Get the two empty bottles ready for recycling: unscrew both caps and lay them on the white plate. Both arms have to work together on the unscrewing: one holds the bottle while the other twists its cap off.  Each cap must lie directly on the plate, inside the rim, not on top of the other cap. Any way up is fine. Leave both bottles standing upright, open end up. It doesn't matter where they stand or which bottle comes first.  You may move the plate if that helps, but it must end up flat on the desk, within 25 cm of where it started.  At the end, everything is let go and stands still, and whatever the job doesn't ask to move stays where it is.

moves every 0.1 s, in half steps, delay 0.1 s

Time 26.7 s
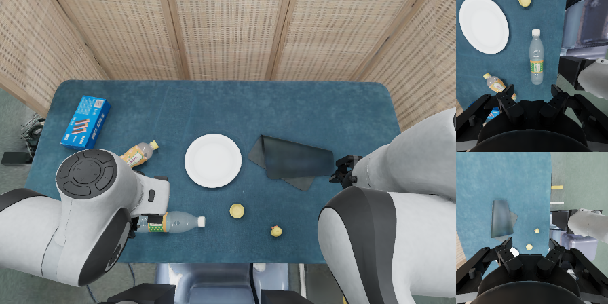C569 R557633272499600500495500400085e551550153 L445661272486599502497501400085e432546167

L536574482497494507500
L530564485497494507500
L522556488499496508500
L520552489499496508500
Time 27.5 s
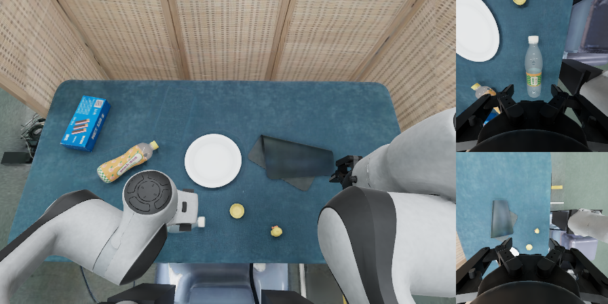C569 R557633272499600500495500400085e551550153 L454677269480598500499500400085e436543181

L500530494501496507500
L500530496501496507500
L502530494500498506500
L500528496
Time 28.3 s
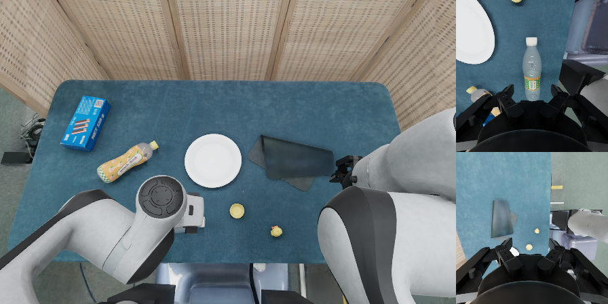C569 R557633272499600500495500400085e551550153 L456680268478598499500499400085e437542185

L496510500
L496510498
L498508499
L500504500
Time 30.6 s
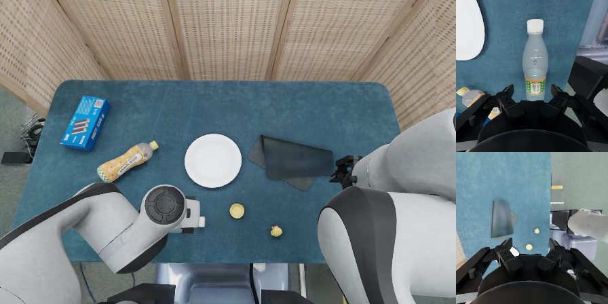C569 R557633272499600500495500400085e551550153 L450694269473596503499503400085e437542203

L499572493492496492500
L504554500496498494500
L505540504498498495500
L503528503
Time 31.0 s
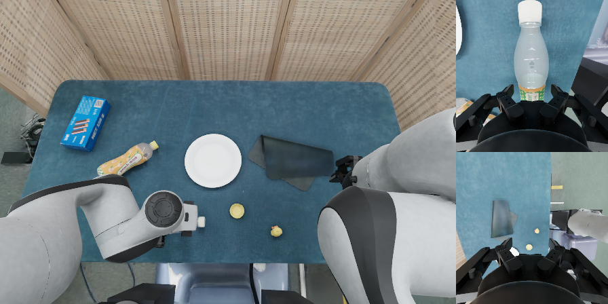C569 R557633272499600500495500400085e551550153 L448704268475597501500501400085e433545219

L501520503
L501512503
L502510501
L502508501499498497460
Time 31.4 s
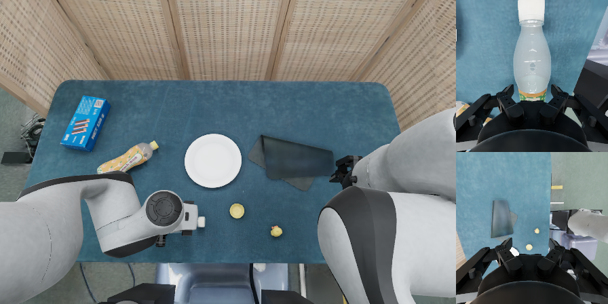C569 R557633272499600500495500400085e551550153 L448706268476597501500501400085e431546223

L502508501499498497460
L502508501497498497460
L503508499497500497460
L503506499497500497460
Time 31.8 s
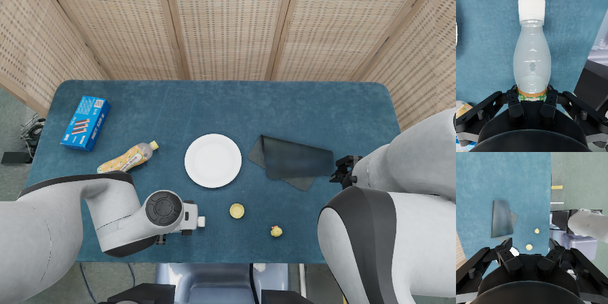C569 R557633272499600500495500400085e551550153 L448706268476597501501501400055e431546223

L503506499496500498460
L503506499496500498460
L503506499496500498460
L503506499
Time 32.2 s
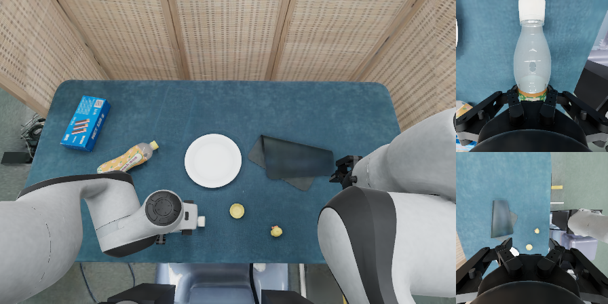C569 R557633272499600500495500400085e551550153 L448706268476597501501501400055e431546223

L503506499
L503506499
L503506499
L503500499
L503494499
L503478499
L503462499
L502448496
L495436496
L487438490504504506490
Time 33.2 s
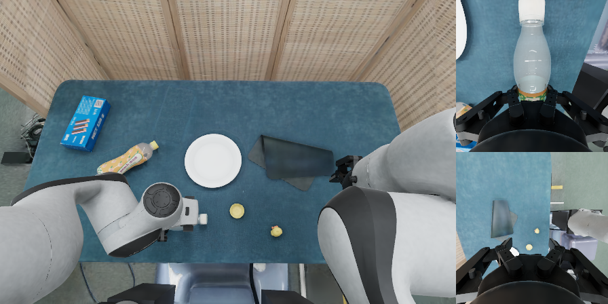C569 R557633272499600500495500400085e551550153 L450704270479598498502498400055e433545220

L481444483503504508490
L483458480503502508490
L485472479502502505490
L488482478
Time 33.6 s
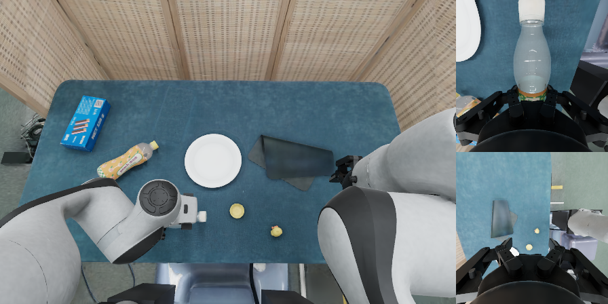C569 R557633272499600500495500400085e551550153 L450698271478598500502500400055e436543211

L490488478
L491490479
L492488482
L494488484
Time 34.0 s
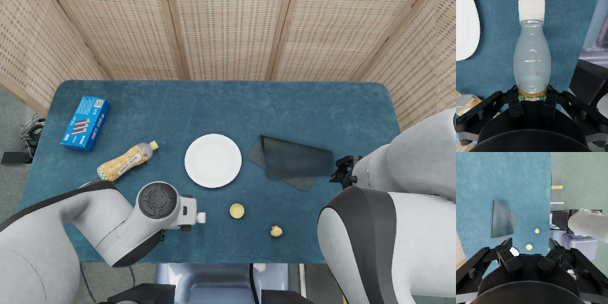C569 R557633272499600500495500400085e551550153 L449697270478598500501500400055e436543209

L493488491
L495490496
L496496498
hold
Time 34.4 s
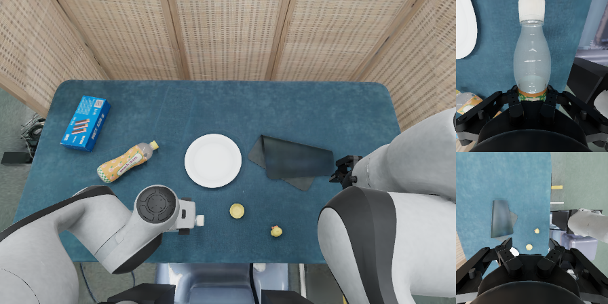C569 R557633272499600500495500400085e551550153 L448695268477597501500501400055e437542205

L502504501
L504506502
L504506502
L504506502
L504506502
L504506502
L504506502
L504504502
L504504502
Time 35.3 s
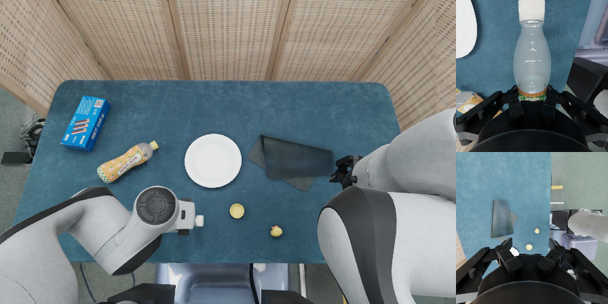C569 R557633272499600500495500400085e551550153 L448695268476597501500501400055e438542204

L503502503
L502500505
L502500505
L500500504
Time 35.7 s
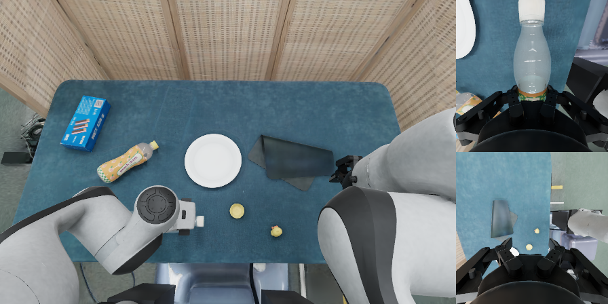C569 R557633272499600500495500400085e551550153 L449696267477597500500500400055e437542205

hold
hold
hold
hold
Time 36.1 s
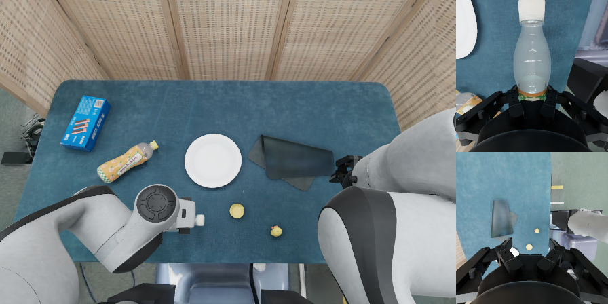C569 R557633272499600500495500400085e551550153 L449696268477597500501500400055e437542205

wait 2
L510490502
L519482506
L541464511
L558446516
L555446514
L558436516503506503490
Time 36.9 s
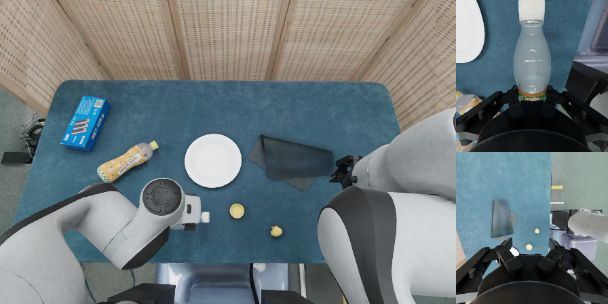C569 R557633272499600500495500400085e551550153 L454693270478598498503499400055e438542204

L558430516503506503490
L563424516503504503490
L547438511
L552438511
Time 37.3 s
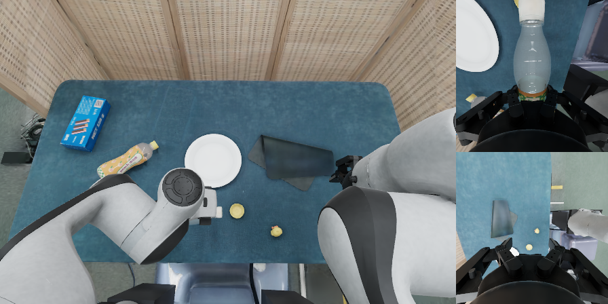C569 R557633272499600500495500400085e551550153 L463686273478597499502499400055e439542200

L554438510502504501490
L561434510
L572432515501504492490
L580432516502504486490
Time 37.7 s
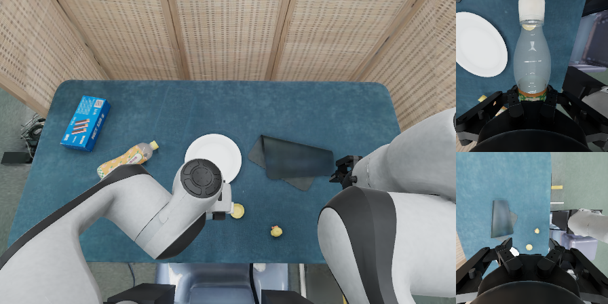C569 R557633272499600500495500400085e551550153 L474678276479598499502499400055e440542197

L563446511502504486490
L556456511501508477490
L557466509501508468490
L562470513501510457490
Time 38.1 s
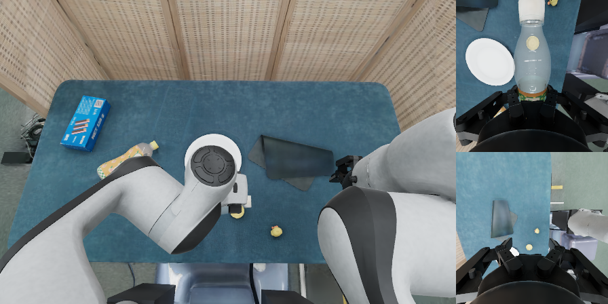C569 R557633272499600500495500400085e551550153 L484673278488599499500499400055e440542197

L567474517503510451490
L568476520504512450490
L570480519504512450490
L570484519502512449490
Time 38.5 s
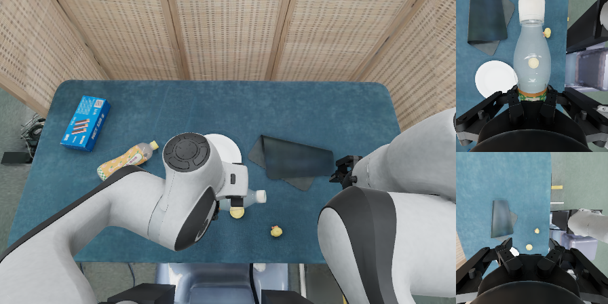C569 R557633272499600500495500400085e551550153 L494669280513599497496498400055e438542197

L572490519502512449490
R496502505500504500500 L575492523499510450490
R490502509500508500500 L578492526499510450490
R479504519500520500500 L579492529499510450490
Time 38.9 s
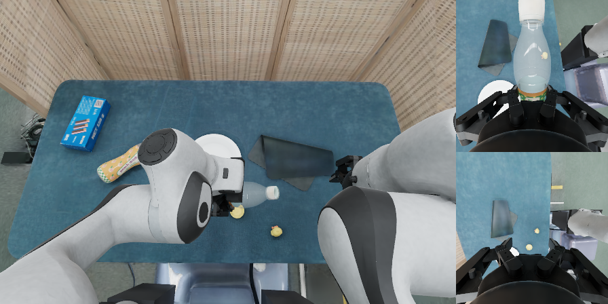C569 R557633272499600500495500400085e551550153 L504667282539592495491498400054e437542201

R468508530500530500500 L579492529497510449490
R454512543500540500493 L577498528496512448490
R445516553498548499493 L575504527496512448490
R442520560496552500490 L571516528496512448490
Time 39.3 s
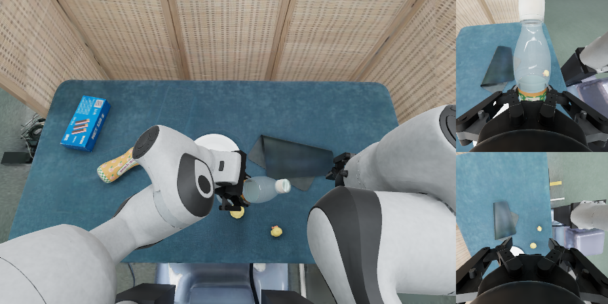C569 R553633274500600502482502402081e550549155 L515666285561579491487498401054e439543209

R442522565496554500500 L567528526494510448490
R444524567495554502493 L563538526494510448490
R445524568495552502500 L559546529494510448490
R448532563495546502495 L556548532494508448490
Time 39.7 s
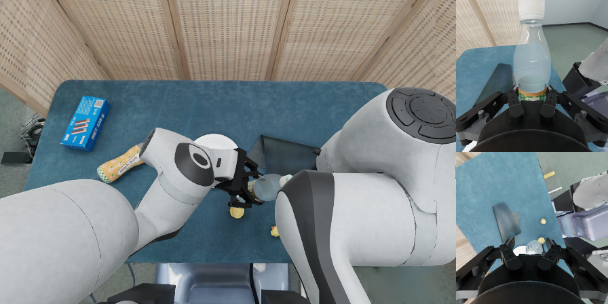C569 R545635281501600502458502409072e547546162 L525670286579559484481498402054e442548223

R452538558497540503500 L555550534493508449490
R458548549497530503500 L550550532493506454490
R465552542497520503500 L544546529495506461490
R473544532497514503500 L533536525497504471490
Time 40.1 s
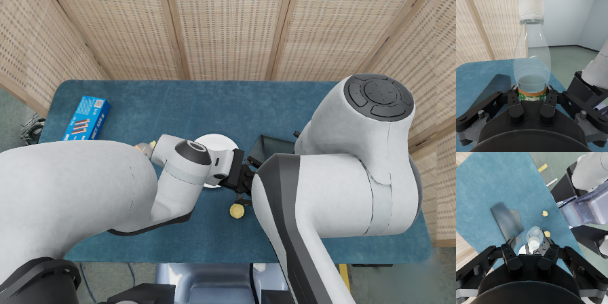C569 R539640287501600501443502418069e546544171 L533677288590537477477497403054e444557240

R480540526497510503500 L524530521500502480490
R484536524497508503500 L517522516502500486490
R485532520498506504500 L512516514505500489490
R486530518498506504500 L509510510504500491490
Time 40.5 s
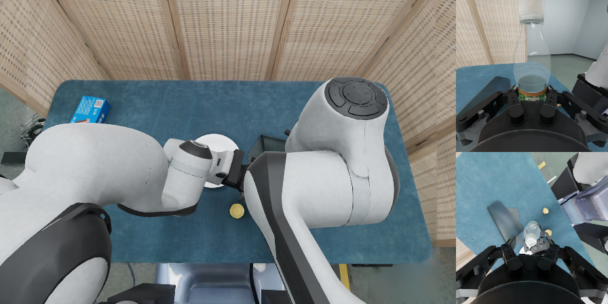C569 R537645290501600501441501419069e546543176 L536683290593528475475497403054e445565251

R487528516499506502500 L505510509505500493490
R488530512499506502500 L503512508504500495490
R489528511499506502500 L501512507
R492528510497506501500 L501510507
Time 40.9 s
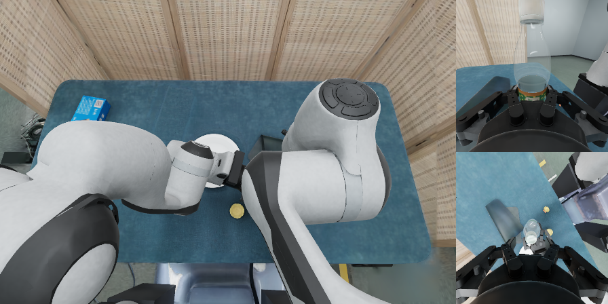C569 R535647291501600501441501419069e546542179 L537685290593526475475497403054e445568253

R493526506497506501500 L500508506
R495522507 L499502508
R495518507 L499500508
R495516507 L500498506
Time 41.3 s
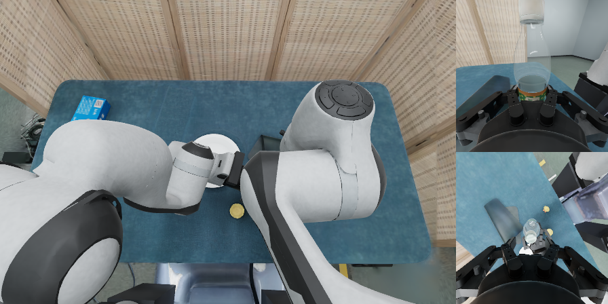C569 R535649291501600500441500420069e546542180 L537687290593525475475497403054e445569254

R495514507 L498498506
R495514507 L498498506
R496514505 L498498506
R497510503 L498498504
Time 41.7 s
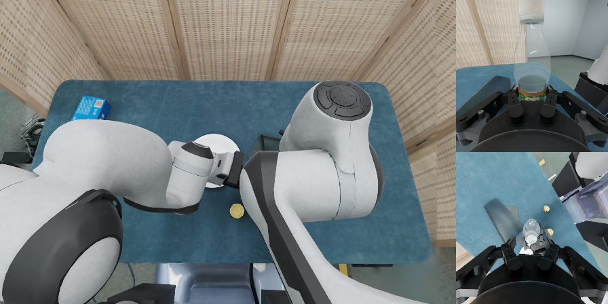C569 R535650292501600500439501420069e546542181 L537687291594525475475498403054e445569254

R497506501
hold
hold
R499494502
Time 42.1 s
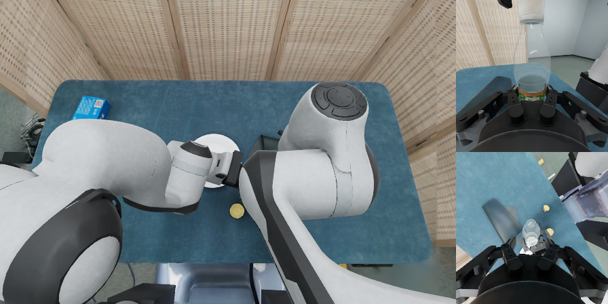C569 R535651292500600499439500421069e546542183 L537686291594525475475499403054e445569254

R500494500 L503500497
R500494500
R500496500
R500496500
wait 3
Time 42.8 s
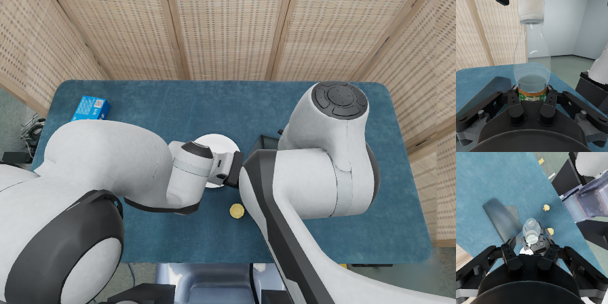C569 R534651292500600500439500421069e546542183 L537687291594525475475499403054e445569254

hold
R502502496
R502504496
R502510494
R503518493
R503524493
R504530491
R503530493
R502528494
R501522498
